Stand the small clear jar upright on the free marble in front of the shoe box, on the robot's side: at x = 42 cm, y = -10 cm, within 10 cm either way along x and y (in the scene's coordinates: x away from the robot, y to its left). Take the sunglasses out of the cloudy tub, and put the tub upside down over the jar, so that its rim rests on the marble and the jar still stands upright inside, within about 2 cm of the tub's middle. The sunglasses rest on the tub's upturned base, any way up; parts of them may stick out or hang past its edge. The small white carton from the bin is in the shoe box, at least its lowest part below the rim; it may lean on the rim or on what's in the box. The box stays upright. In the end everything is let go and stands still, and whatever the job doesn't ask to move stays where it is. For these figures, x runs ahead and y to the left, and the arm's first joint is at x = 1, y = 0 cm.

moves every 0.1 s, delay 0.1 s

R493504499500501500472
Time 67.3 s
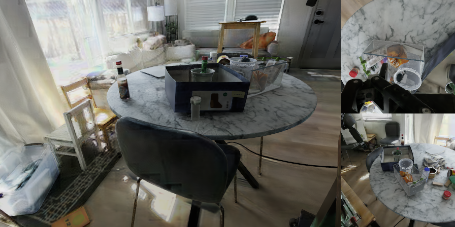C529 R601500402502595533415519451088e670435282

R487507498500502501472
R469517496499504502474
R452526495499506503484
R435536493498508504493
R425542492497509504500
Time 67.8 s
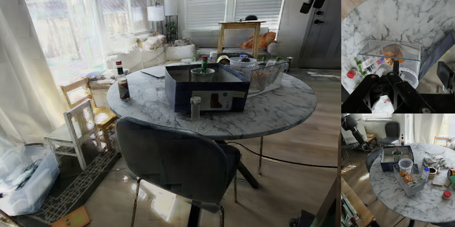C529 R592505400502594533413518455059e666431286

R420546492496510505500
R417546493495510505500
R415544494495510505500
R414543494495511505500
R413543494495511506500
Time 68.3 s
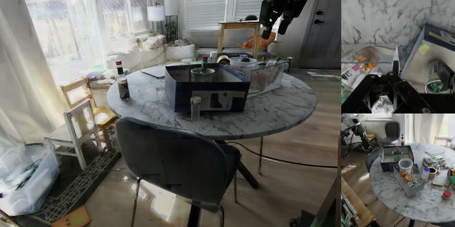C529 R565522396501595531407513464060e650422302

R413544496495511506500
R415544499495511505500
R415545501496511504500
R415545501496511505500
R414545500496511505500
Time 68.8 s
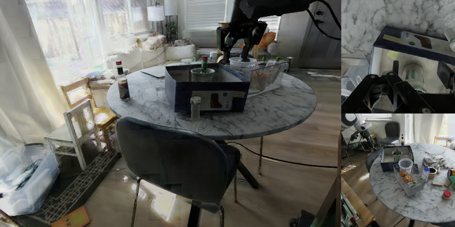C529 R537537391500596528403507476060e630419323

R421541500496510505500
R428537501496509505500
R444528502497507504500
R456520502498505502500
R472511503499504501500
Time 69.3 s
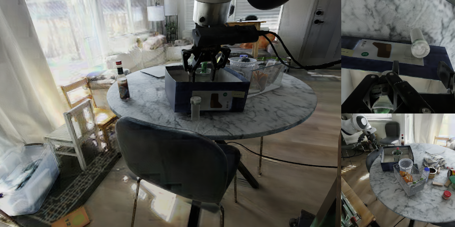C529 R515550390497597523401500485060e616424344

R483504504
R492499505
R496497505
R498497505502501498500
R499497504502501498500
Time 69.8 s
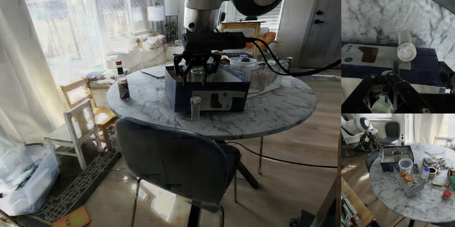C529 R511552390496597522401499487060e612427348

R499498504
R499499503
hold
hold
hold
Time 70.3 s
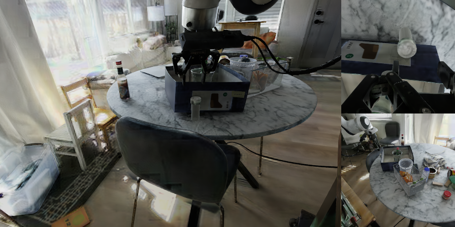C529 R511551391497597524401500487060e611427349

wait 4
R502507500
R503515501
R506531503
R507544504
R504549505
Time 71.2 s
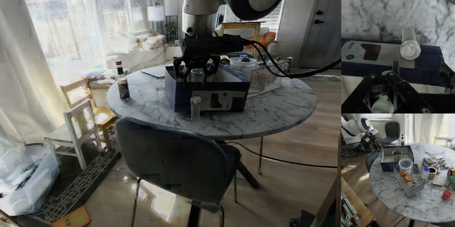C529 R513557393500597525401503488060e609429351

R501549504499499503500
R498540503499499503500
R496530502499499504500
R494517500499499504500
R492507499499500504500
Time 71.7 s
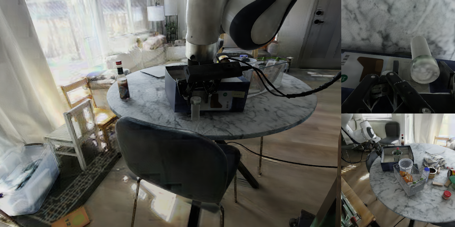C529 R515572395500597525401503487060e604434357

R493501498499500504500
R493499498499499504500
R494499498499499503460
R495499498499499503460
R496500498499499503460
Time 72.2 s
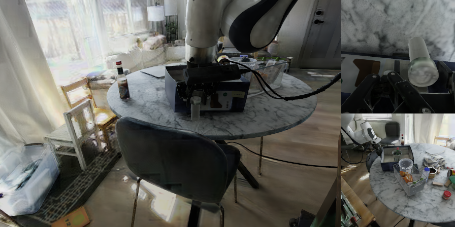C529 R514572395499597525401502488047e604435358

R498500498499500502460
R500501499499500501461
R502501498499500500464
R502501498499500500464
R503501498499500500464
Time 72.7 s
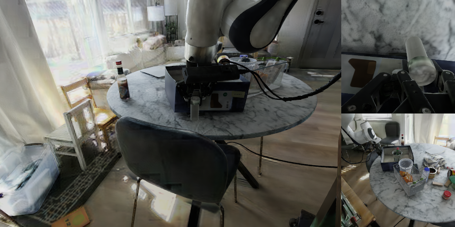C529 R512572395497597524401500487036e604435357

R503501498
R503501498
R503501498
R503501498
R503501498
R503501498
R503501498
R503501498
R503501498
R503501498
R503501498
R503501498
R503494495
R504487492
R515476487
R525466483500502499490
R544465485501503499490
R561469489501505499490
R579475491502506499490
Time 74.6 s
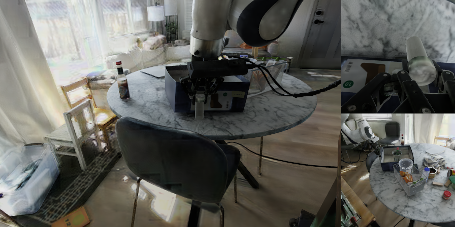C529 R520566390498597523400500491036e610429351

R590480492502507500490
R596483495502508500490
R598483500502509500490
R596485511503511499490
R593486521503512500490
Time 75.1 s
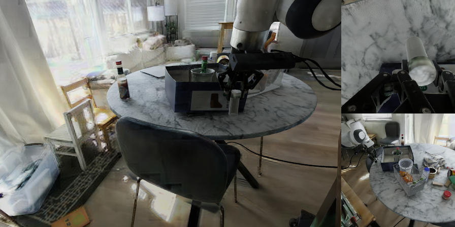C529 R552564389501598522400500502036e624421337

R585489528503512500490
R577492532502512500490
R562496529502510500490
R549499525502508500490
R531508516501504500490
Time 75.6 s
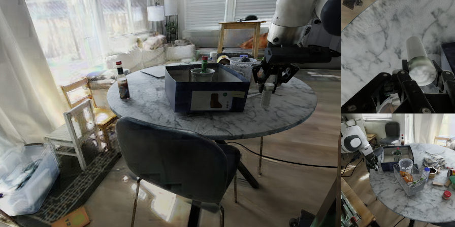C529 R579564399504597522402500519036e632418330

R518517511
R508518506
R501519504
R497514503
R495507504
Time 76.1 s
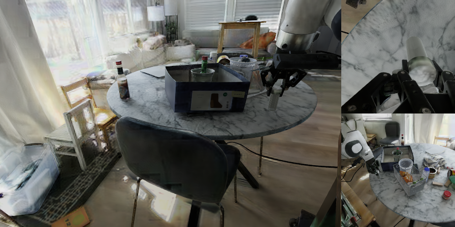C529 R585569400505597523402500519036e632418333

R494502507
R494499508
R494498508
R495499508
R496499507501501499524
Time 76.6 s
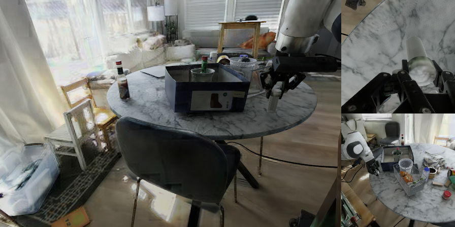C529 R584570401504597523402500519036e631419336

R499500505501501499524
R500501503500501499524
R502501501500500499518
R503501500500500499509
R503500499
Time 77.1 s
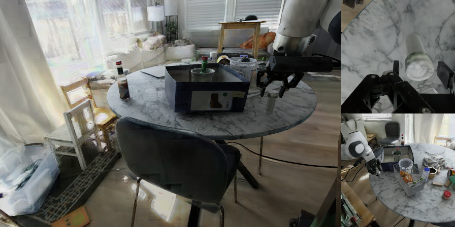C529 R583570402504597523402499520060e631419337

R502499499
R502499499
hold
hold
hold
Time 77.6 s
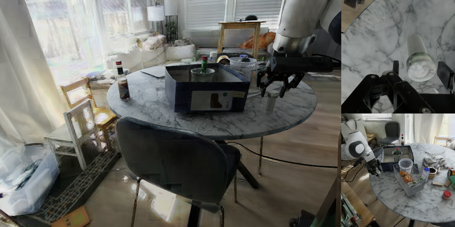C529 R584570402505597523402500520059e631419336

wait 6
R500491499
R500483499
R500463499
R502446498
R504438508498500501500
R505436518496501503500
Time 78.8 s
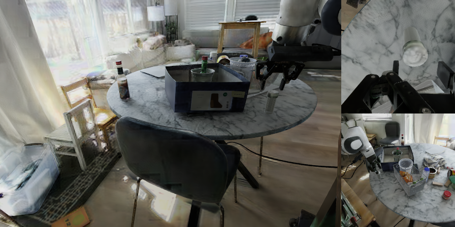C529 R582559404506597523402501522059e634418328

R506451538490503505500
R504468556486505507500
R502484574481506508500
R499495586478507508500
R496502595476508509462
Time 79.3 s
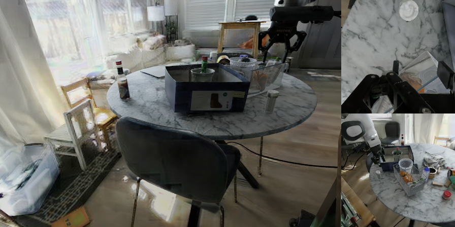C529 R586541420500600510405497530059e639418327

R495506601475508509462
R495508605475508509465
R496508607476508509474
R497508606477508509483
R497508603478508509492
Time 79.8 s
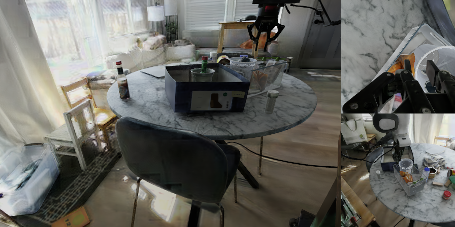C529 R586537451489598481410498543021e629426356

R497511580484505507500
R495510574489504506500
R495508566490503506500
R496514551492503505500
R499523541494503504500
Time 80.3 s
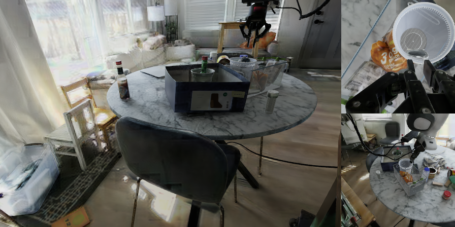C529 R586536472482592466413501549021e625442380

R500524528496502503500
R500520519498502502500
R499514514499502502500
R500510511499502502500
R500508510499502502500
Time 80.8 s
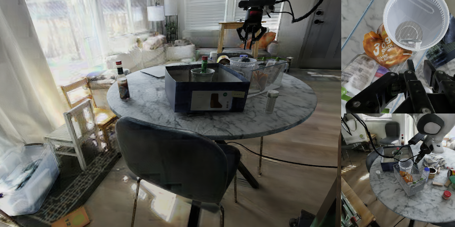C529 R585540477481591464413501549021e624451388

R501510509499502502500
R502510508
R503509506
R502505504
hold
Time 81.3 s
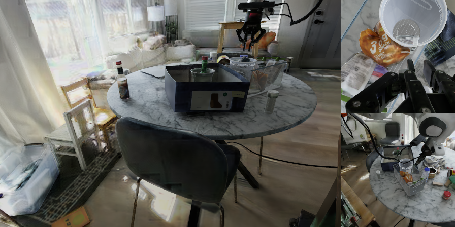C529 R586543480479590463414500551021e624453389

R500498500
R500497499
R500498498
R501499498
R501499498
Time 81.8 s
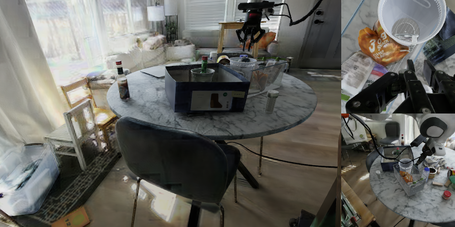C529 R586543480479591463414500551021e624454390

R501499498
R501499498
R501499498
R500499498
R500499498
R500499498
R501499498
R501499498
R501500498
R501501498
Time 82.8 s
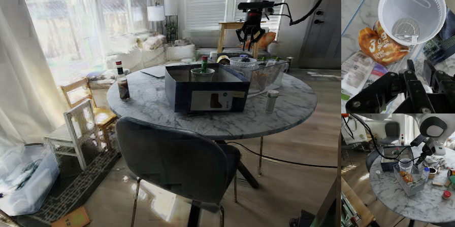C529 R585542480479591463414500550021e624454390

R501501498
hold
hold
hold
hold
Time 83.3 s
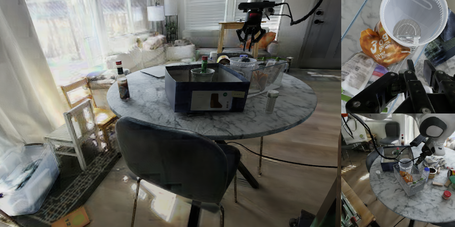C529 R586542479479590463413500550021e624453390

hold
R497507498
R494513495500501500500
R492518492
R490520492501502501500
R490518492
R492515493
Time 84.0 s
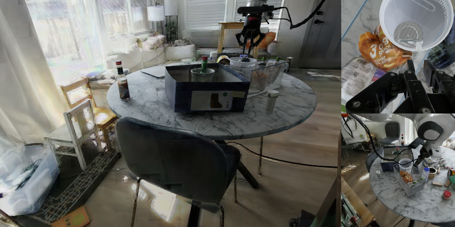C529 R584548476479590462414501550021e623452389

R493512494
R493510495
R494507497
R495504499
R495502501
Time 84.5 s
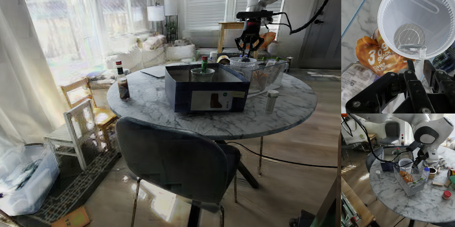C529 R583551473479590462414502551021e623451388

R495501503
R495500504
R495501504
R496501503
R497501501
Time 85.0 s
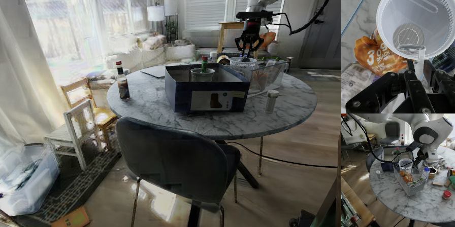C529 R583552474478590463414500551021e623451387

R498500500
hold
hold
hold
R501500501500500500478
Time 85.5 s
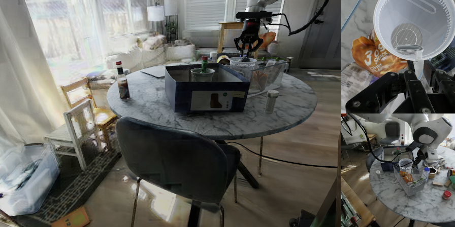C529 R582552474478590463414500551021e623451387

R501500501500500500478
R501500501500500500481
R501500501500500500491
R500500501500500500495
R500500500500500500495
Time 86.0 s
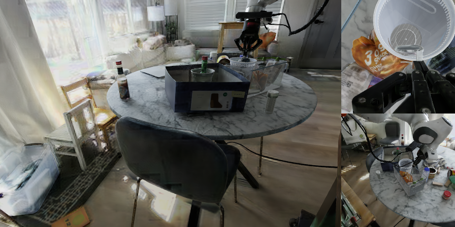C529 R582552474478590463414500551004e623450387

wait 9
R501493502
R502486504
R502471503
R501458501
R501443498
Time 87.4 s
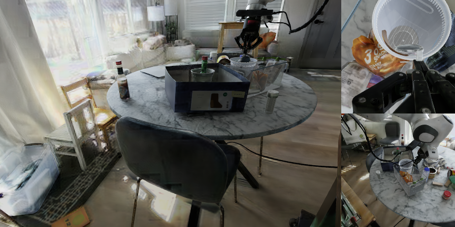C529 R582547475477591465414498551004e624449386

R501433496
R502429496498500498496
R503430496498501497496
R504445496497501497496
R504460497497501496496
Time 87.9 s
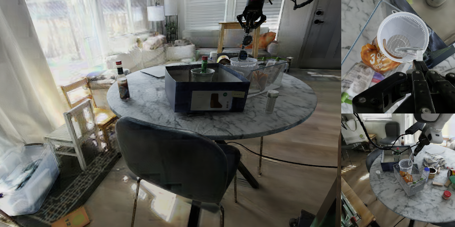C529 R581522474475591466414496551004e625444382

R505479498497500496496
R504492499497500496496
R504499499497500496496
R504500499497500496496
R504500499497500496496
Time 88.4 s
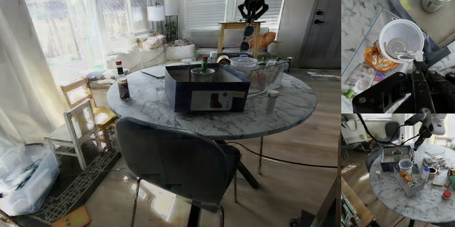C529 R581516474475591466414495551004e626443381

R504500499497500496496
R503501501498500497496
R502501503
R501501503
R500500502
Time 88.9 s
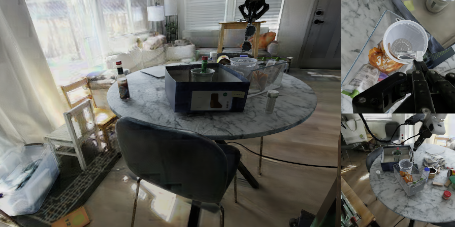C529 R582517474478591464414499551004e626444382

hold
hold
hold
hold
hold
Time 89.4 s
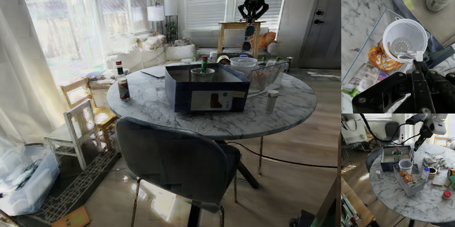C529 R582517474478591464414500551004e626443382

hold
R508500497501500499496
R516500495503500498495
R537500490508499495495
R554500485513499493495
R572499478518498492495
R582497471521497491495
R588498464522496491495
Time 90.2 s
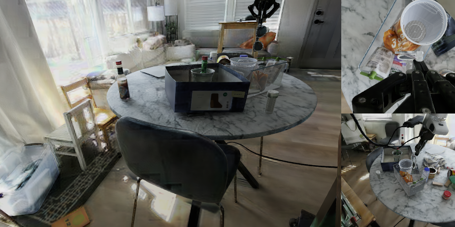C529 R601517475489597477414503552004e630435372

R589500459523496491495
R587506457524495491495
R584511457524495491495
R572530460525494490495
R560547464526494490495
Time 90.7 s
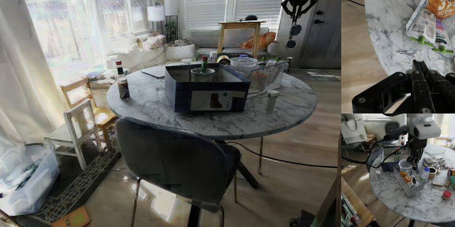C529 R635517468506600504414503551004e638422351

R538567469525494490495
R521580474524495491495
R505580474520495493496
R495576474517496496496
R487563471513498499496
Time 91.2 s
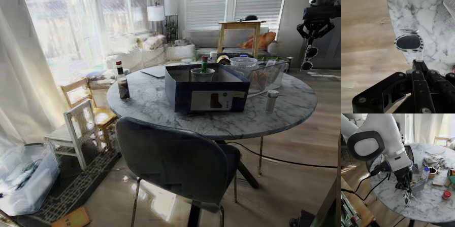C529 R648543461522592532412505547004e642420344

R482552469510499501496
R480540469510501501496
R480530471510502500496
R481522472512504499496
R480519472512504498496
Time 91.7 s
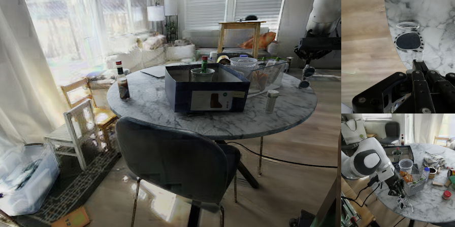C529 R645556454528585545412503548004e641422350

R480528465511505497496
R478532461511505496496
R478536461507504498496
R479539461503502499496
R485538466
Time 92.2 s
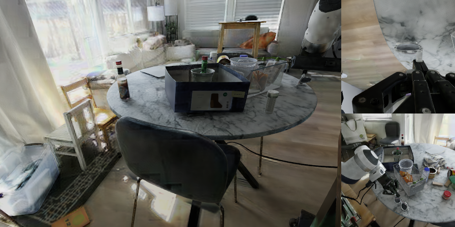C529 R639566446535576555415500553004e637423353

R489536470
R493532474
R494529477
R495523479497499501496
R496519480496499501496
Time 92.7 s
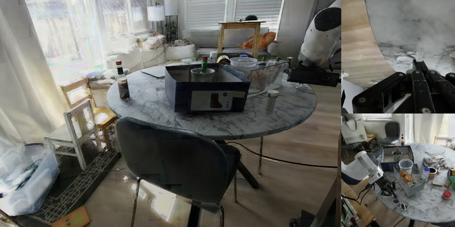C529 R637574442536574557416499554004e634425358

R496516481496499501496
R496513482496499501496
R496512483496499501496
R496512483496499501496
R496511483496500501522
